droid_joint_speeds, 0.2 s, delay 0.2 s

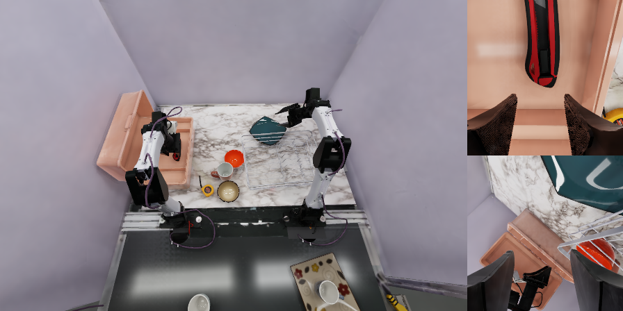R joints -3 119 111 -52 -35 67, 490 -208 186, 43 55 -72, -72 -27 -64, 55. L joints 8 89 76 -58 3 7, 311 351 140, 32 1 -95, 2 -100 0, 50. Camera -167 41 950, 49 0 -87, -1 -100 0

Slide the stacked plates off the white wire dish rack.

[-0.10, 0.25, 0.33, -0.19, 0.30, 0.14, 0.40, 0.00, 0.00, 0.00, 0.00, 0.00, 0.00, 0.45]
